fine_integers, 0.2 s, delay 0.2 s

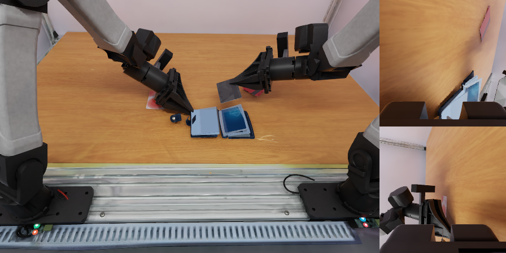R 301 -109 84, 38 87 -32, 1 -35 -94, 0. L 265 13 17, -5 -81 -59, -3 -59 81, 11. Camera -196 31 425, 70 -3 -71, -3 -100 2
30089,-10856,8358,-18973,2512,-3890,0,26498,1271,1721,22001,-596,-445,1135

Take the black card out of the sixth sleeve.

34764,-6902,6337,-19400,3190,-3956,0,27104,3039,2315,22335,-377,-472,1998
